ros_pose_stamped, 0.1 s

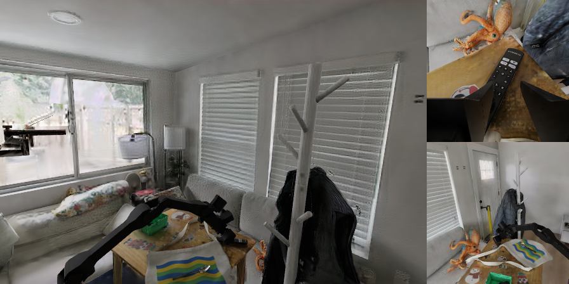R 639 -140 41, 63 -26 -73, -38 -92 1, 38. Camera -108 -745 653, 70 70 -15, 71 -70 4
pose: {position: {x: 0.6388, y: -0.1402, z: 0.0408}, orientation: {x: 0.914, y: -0.179, z: 0.357, w: 0.074}}
gripper: {position: 0.0375}

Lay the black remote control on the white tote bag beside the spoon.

pose: {position: {x: 0.6397, y: -0.1281, z: 0.0507}, orientation: {x: 0.892, y: -0.229, z: 0.377, w: 0.096}}
gripper: {position: 0.0671}
